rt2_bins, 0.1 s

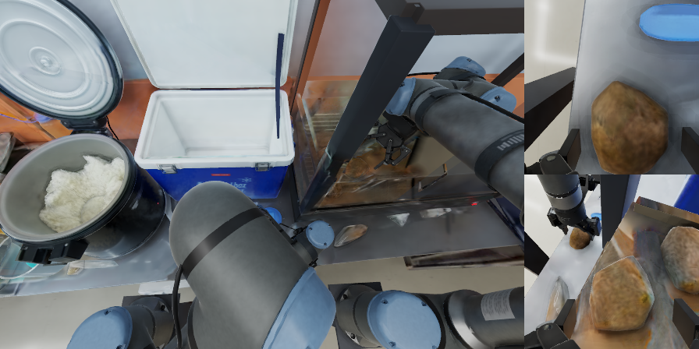R 429 -362 355, -26 49 -83, 88 47 1, 83. L 206 -186 22, 0 0 -100, 97 25 0, 83. Camera 71 -1 942, 47 -5 -88, -5 -100 3

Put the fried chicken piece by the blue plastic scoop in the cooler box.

0 128 128 128 128 128 128 13 128 128 127 128 128 128 13
